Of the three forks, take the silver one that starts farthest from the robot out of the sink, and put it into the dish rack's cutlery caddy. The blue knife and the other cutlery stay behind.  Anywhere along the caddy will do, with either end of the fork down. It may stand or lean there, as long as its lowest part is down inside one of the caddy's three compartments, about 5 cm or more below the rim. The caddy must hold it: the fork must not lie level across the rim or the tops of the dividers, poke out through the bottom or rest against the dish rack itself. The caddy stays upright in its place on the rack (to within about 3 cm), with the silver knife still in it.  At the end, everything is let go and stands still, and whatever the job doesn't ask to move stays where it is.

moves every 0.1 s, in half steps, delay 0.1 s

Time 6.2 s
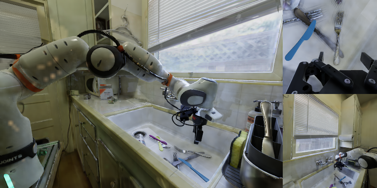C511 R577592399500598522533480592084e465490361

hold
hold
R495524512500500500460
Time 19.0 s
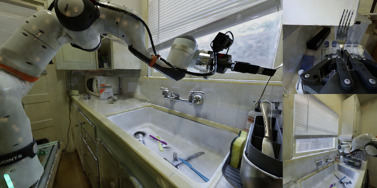C511 R605498337565524428426500433009e449458363

R552562481
R538588495
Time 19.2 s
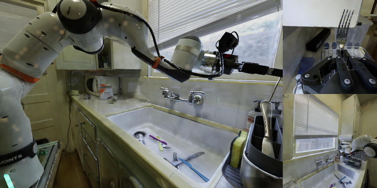C511 R608500335565523428426499433009e451461362

R527604504
R522608508
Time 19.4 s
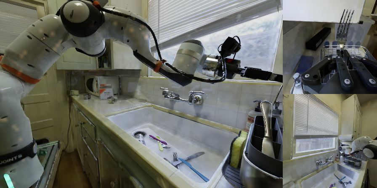C511 R609506334565524428426498433009e453464362

R518604510502496494491
R514594509502496494491
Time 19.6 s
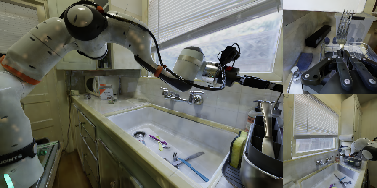C511 R609513335565524428426497433009e454466363

R514580509502496494491
R511568509502496494491
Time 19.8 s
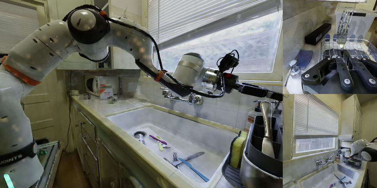C511 R609519335565524428426497433009e456468364

R511554509502496494491
R509546508502496494491
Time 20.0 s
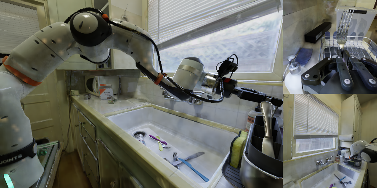C511 R609522336565524428426497433009e456470364

R511542506504496495491
R509540505504496495491
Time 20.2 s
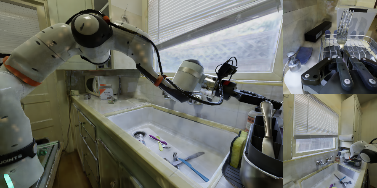C511 R609524336565524428426497433009e457471365

R509540505504496495491
R509540505502496494491
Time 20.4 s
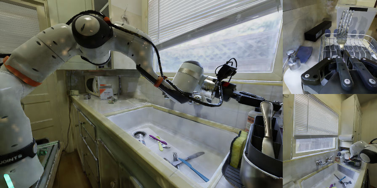C511 R609526336565524428426497433009e457471365

R509540505502496494491
R509538505502496494491
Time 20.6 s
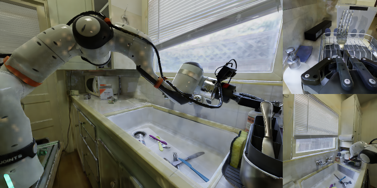C511 R609527336565524428426497433009e457472365

R509532505504496495491
R509526505504496495491
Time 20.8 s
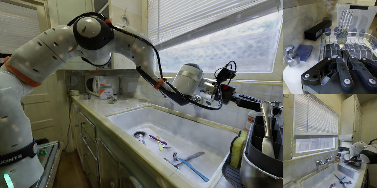C511 R609528336565524428426497433009e457472365

R509520505504496495491
R509520505504496495491
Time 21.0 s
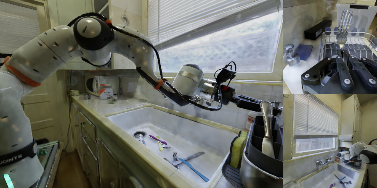C511 R609529336565524427426497433009e457472365

R509520505504496495491
R509518502502496494491
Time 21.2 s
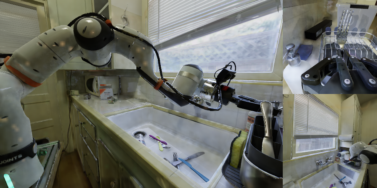C511 R609529337566524428426498432009e457473365

R506514499
R504508498
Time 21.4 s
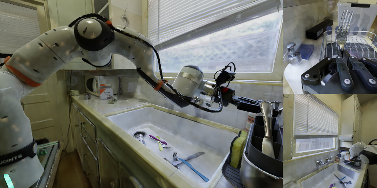C511 R610531337567523429427500432009e458473366

hold
R502496501
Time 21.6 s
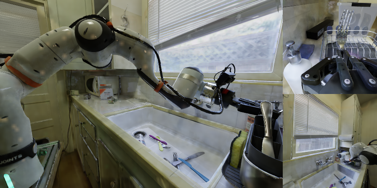C511 R610532336567523429427500431009e458474366

R500494503
R500496503
